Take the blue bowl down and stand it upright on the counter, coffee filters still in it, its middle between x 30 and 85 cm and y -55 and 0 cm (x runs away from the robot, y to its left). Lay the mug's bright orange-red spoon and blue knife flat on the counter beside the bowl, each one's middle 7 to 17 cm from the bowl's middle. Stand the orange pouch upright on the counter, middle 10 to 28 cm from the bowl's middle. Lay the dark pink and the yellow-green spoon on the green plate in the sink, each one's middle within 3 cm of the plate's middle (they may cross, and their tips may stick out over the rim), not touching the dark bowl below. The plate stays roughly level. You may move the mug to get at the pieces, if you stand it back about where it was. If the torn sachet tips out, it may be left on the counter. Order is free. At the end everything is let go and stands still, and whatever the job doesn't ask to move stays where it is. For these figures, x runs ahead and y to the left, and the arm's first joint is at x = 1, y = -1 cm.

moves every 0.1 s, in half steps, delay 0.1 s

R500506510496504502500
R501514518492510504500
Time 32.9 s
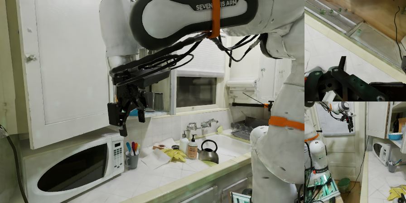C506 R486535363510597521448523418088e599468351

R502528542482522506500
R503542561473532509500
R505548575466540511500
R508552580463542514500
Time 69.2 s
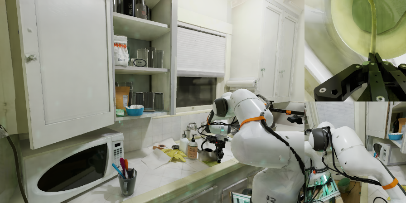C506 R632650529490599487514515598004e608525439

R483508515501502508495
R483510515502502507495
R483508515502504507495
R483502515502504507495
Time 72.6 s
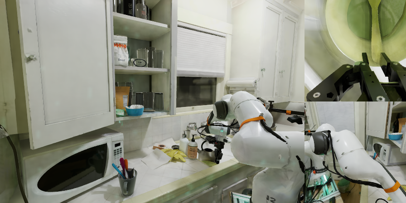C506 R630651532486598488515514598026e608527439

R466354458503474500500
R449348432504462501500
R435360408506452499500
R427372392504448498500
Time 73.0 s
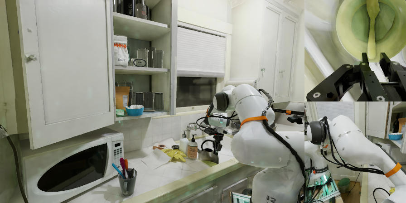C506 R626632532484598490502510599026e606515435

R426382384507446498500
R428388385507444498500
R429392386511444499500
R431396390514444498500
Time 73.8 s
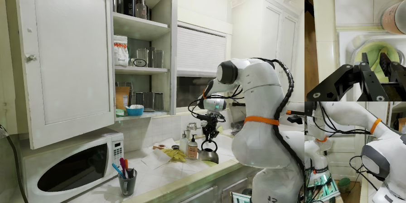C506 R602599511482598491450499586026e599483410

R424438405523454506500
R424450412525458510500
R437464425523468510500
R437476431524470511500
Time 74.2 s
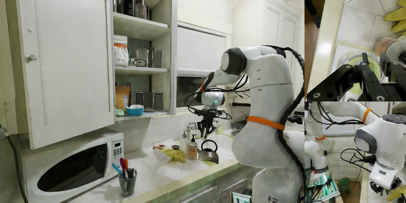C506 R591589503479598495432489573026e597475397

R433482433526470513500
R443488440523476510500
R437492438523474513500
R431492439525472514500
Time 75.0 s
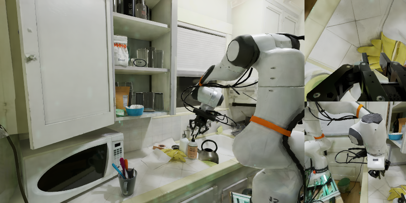C506 R568583490461592504418463543026e594469381

R445506447523476510500
R441506446523472513500
R453508453520478510500
R450512451521476509500
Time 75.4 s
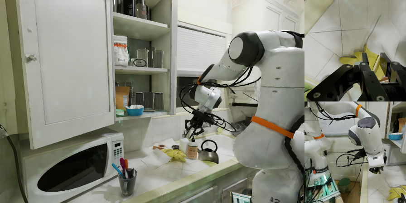C506 R557582485451587506416452526026e593469377

R444514448523472510500
R456514455519478508500
R453516453521476509500
R447518451523474510500
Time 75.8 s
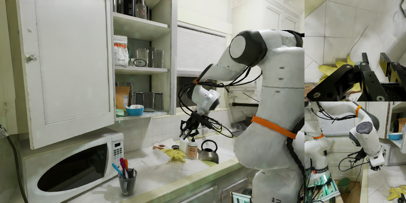C506 R547582481443582505418443509026e592468375

R461518456519480508500
R454520451519476508500
R448522449520474510500
R461522456517478508500
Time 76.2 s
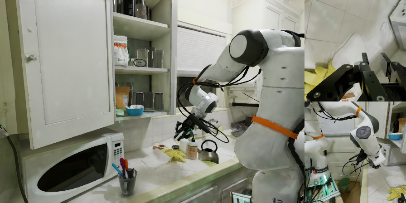C506 R537583477436576504424436492026e591468375

R454524451517476508500
R447528451519472512500
R461528456514478508500
R455532454515476510500
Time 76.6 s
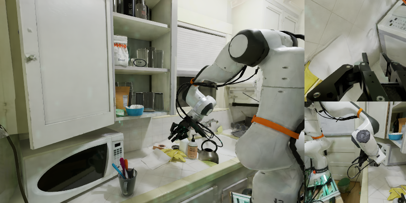C506 R527583473429571502431432474026e590469376

R447534451517472514500
R459530458514478511500
R455534457517476511500
R448534456520474513500
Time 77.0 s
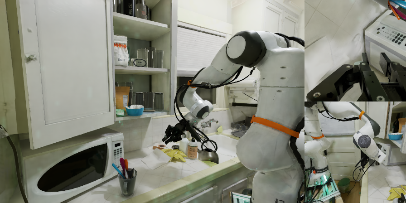C506 R517584468423564498442429459026e589469378

R461532462515480510500
R452534460517478511500
R445536460519474515500
R459532468515480510500
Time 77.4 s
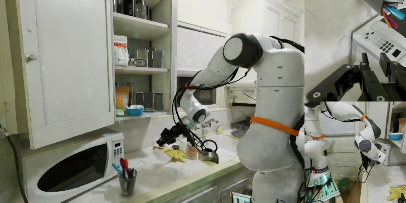C506 R508585463418557493455429445026e587470381

R453538466517480514500
R447540464522478517500
R461536469517482511500
R462542468517484511500
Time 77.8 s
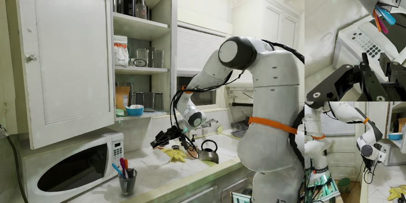C506 R498586459413548489471432433026e584472386

R463540469517484511500
R463538469517486514500
R480536474512490507500
R483538476509492505500
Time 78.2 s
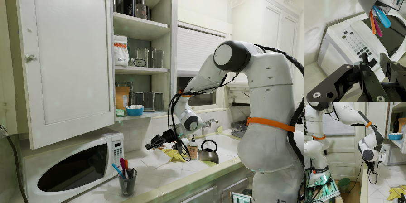C506 R491588456410540486483436425026e582474391

R487534477508492503500
R487532477509492502500
R490534477507494501500
R493534477506494499500
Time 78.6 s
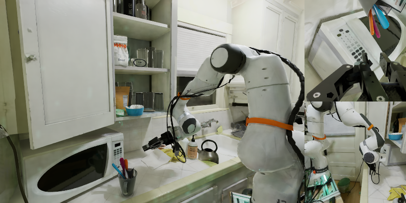C506 R487589455408536484491440421026e580476394

R494534475506494499500
R494534475506494499500
R496534476504496498500
R500532480
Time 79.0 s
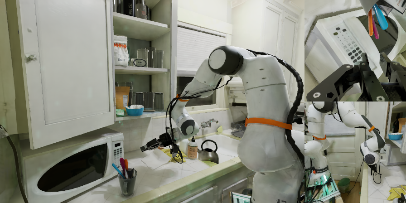C506 R484589454407533482496443418026e579477396

R505532481
R509530482498500493500
R512528481498500493500
R512528481499500492500
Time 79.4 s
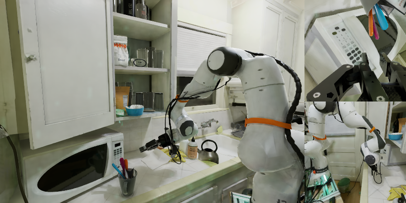C506 R483590453407531482497444417026e579477397

R514528483499500492500
R514526483499500492500
R514524485499500492500
R512516491501500493500
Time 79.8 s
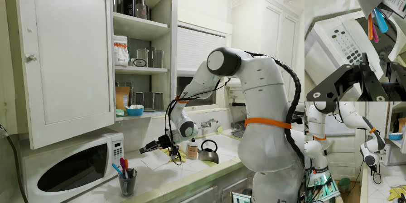C506 R483591452407532481497443418026e578478398

R510508497
R507502501
R504498501
R504496498
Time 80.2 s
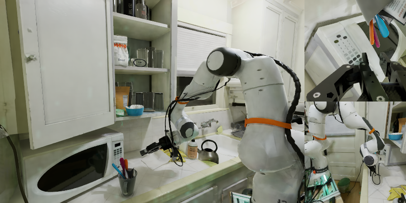C506 R484594451408534482495443418026e578478398

R502496497
R502496497
R502496497
R502496497
hold
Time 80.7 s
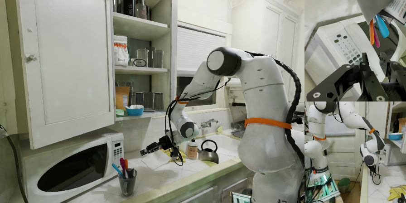C506 R484594451408534482495444418026e578478397

hold
hold
R491504495502498504500
R481506492505496507500
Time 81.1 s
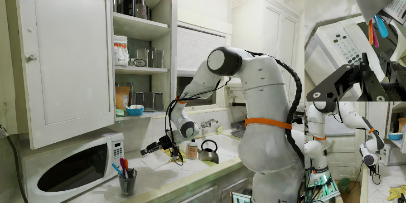C506 R485593451408535481496444417026e578477397

R475506490507494511500
R471508492509492512500
R471508495507494513500
R468508498506494515500
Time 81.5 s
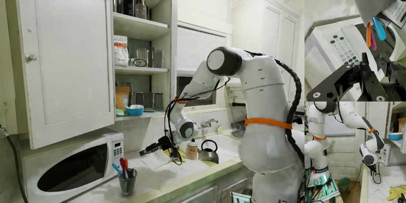C506 R483594449408535480499447415026e578478397

R466506501505494517500
R463504504504496518500
R465502508502498517500
R471500511500500513500
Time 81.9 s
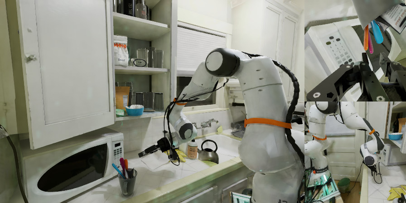C506 R482595447408533477504450413026e577478398

R475498513499502512500
R476496514499502512500
R477496513499502512500
R477496513499502512500
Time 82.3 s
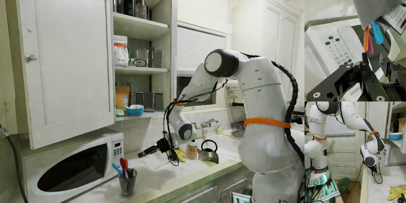C506 R481595447408532477505451413026e576479399

R481500511498502509500
R488502509498502506500
R495502506
R499498504
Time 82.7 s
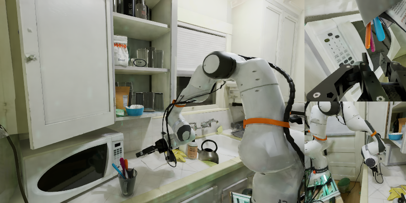C506 R478595448407528477506450413026e575481401

R503496502
R504494501
R503496500
R502496497
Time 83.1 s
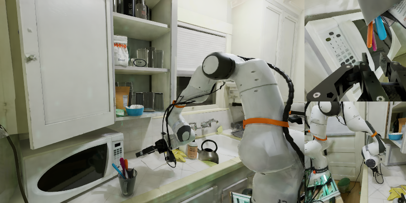C506 R478595449406527478506450414026e575481402

R501498496
R501498496
R502498497
R502498497
R504498498
R497508490500500497500
R489520481499500494500
R464530474498500493500
R438540472498502493500
R439542475499502494500
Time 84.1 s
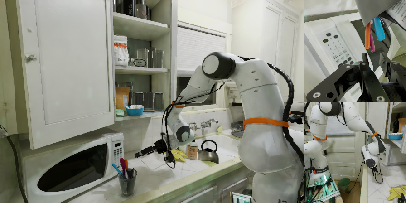C506 R476596447406527477506449414026e575481402

R442540483499502494500
R451538495
R455536503
R455536505
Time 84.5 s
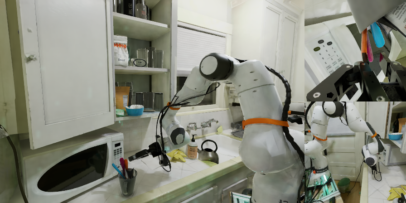C506 R468598442407527477506448415026e572483403

R465532506
R472530506
R482526506504500495473
R488524509504500495473
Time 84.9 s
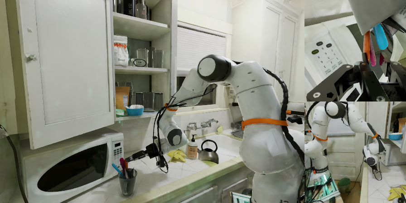C506 R465599442407527477506448415024e570484404

R489524507502502494477
R489524507502502494486
R491522505501500496495
R494518501501500496495
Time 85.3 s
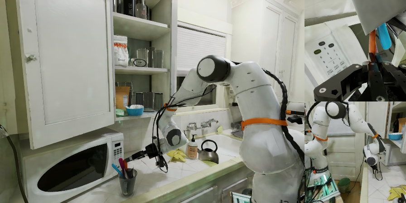C506 R464600443407528478505449414005e569485405

R498516499500500497495
R502514497
R505514497
R505514497
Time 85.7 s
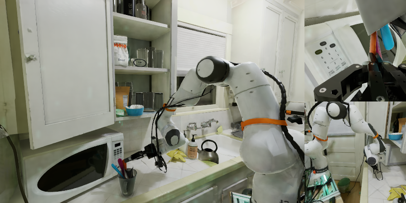C506 R463601443407528478505449414004e569485405

R505514497
R503500500502500497495
R502486504506500499495
R499450514512500501495
R496416522518500504495
R495380529522500507495
R498354529524500509495
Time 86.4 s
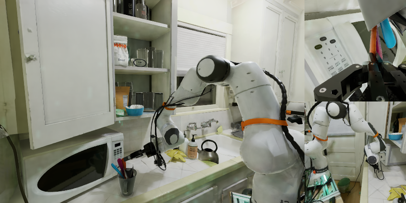C506 R462599444407529478505452413004e569485404

R502344520523500510495
R508344509523500510495
R515342497515500507495
R520342488509500502495
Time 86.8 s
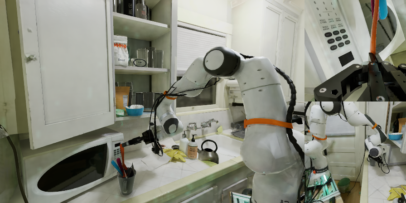C506 R458578450405526482508464407004e573478395

R525382481
R527424478
R529464477
R528486481
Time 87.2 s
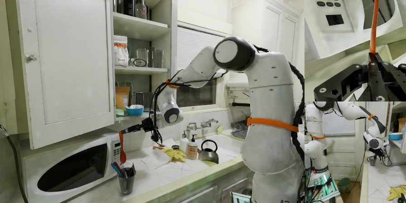C506 R458562450404525484507468405004e577473386

R525494484
R520488488
R513484490
R506482492
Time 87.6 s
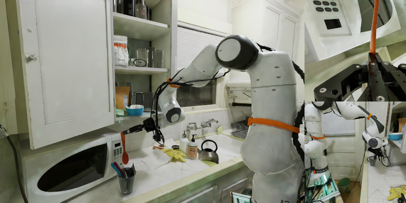C506 R461563449405527484507467406004e578472384

R502488494
R500494497
hold
R500502503
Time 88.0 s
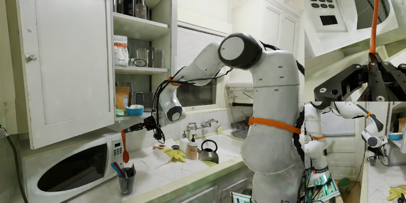C506 R461561447405527483507467406004e579472382

R499504504
R499504504
R498504503
R498504503
R498504503
R498502503
R498502503
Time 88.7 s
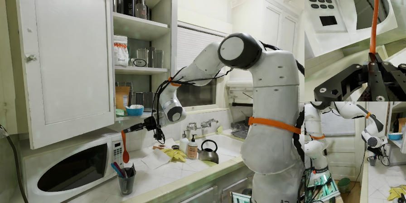C506 R462561447405527483508467406004e579472382

R496500502
R496500502
R496498502
R496498502
R506492515504504495495
R519486528505506491495
R541498545496514482495
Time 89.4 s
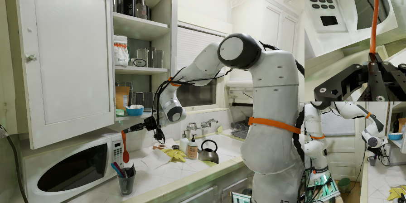C506 R462561448405527483508467406004e579472382

R560510557485524473496
R553510546484522478495
R556522539475524480496
R558540533466526481495
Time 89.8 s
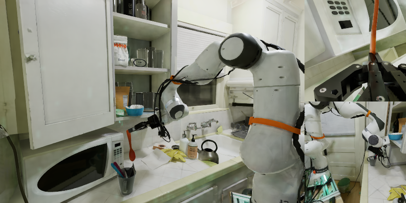C506 R468563456407534488498462407004e581471382

R564558532458530479496
R567570532455530480496
R565578531452530480496
R562582531451530482496
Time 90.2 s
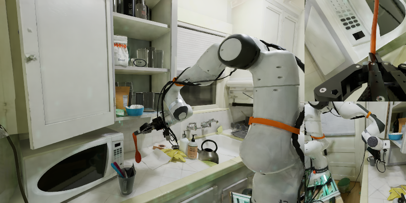C506 R476569461408539492484446418004e581472384

R561582530449532481496
R559582531450532479496
R561582530452532477496
R559580528453532479496
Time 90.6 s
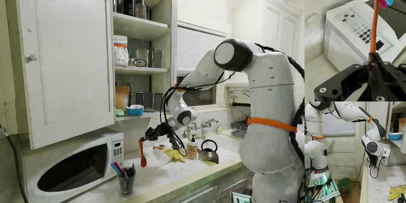C506 R485581465411545494469429436004e581473389

R559580528454534477496
R559580528454534477496
R559582528457536474496
R558582530458536472496
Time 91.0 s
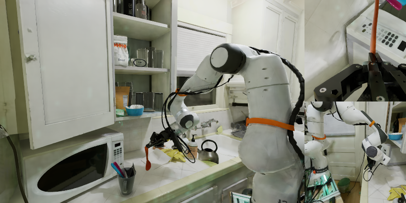C506 R492591468414551495456422456004e580475393

R556580529459536471496
R556580529461538469496
R556580529463538466495
R555580528464538464495
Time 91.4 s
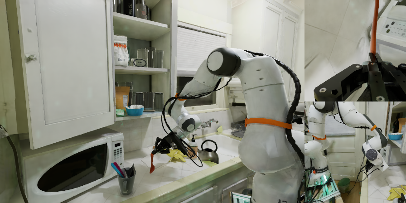C506 R502605472422562497439422484004e579478398

R552582528466536466495
R546580526469534468495
R536568523475530473495
R524562519485522480495
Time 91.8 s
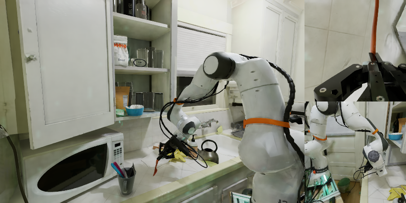C506 R510616474431573496427432506004e577481403

R512554514491516485495
R509548512495512491495
R506542512496510492495
R506534512498510493495
